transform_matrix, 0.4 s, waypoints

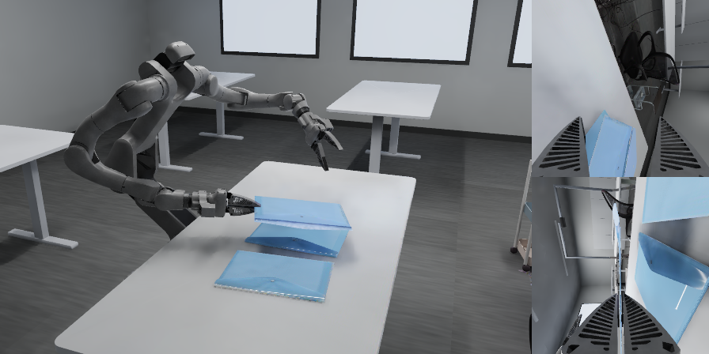R 382 -120 115, 93 36 -10, -9 -6 -99, 5. L 582 223 219, 64 -52 -56, 47 -32 82, 118. Camera 982 -1666 838, -32 88 -34, 94 34 0
right matrix: 0.361 -0.087 0.928 0.382 -0.932 -0.060 0.357 -0.120 0.025 -0.994 -0.103 0.115; gripper: 0.005
left matrix: 0.604 0.468 0.645 0.582 0.796 -0.317 -0.516 0.223 -0.038 0.825 -0.564 0.219; gripper: 0.118

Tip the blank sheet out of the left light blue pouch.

right matrix: 0.271 -0.071 0.960 0.374 -0.963 -0.037 0.268 -0.184 0.017 -0.997 -0.078 0.101; gripper: 0.001
left matrix: 0.597 0.478 0.645 0.561 0.802 -0.320 -0.505 0.276 -0.035 0.818 -0.574 0.187; gripper: 0.120
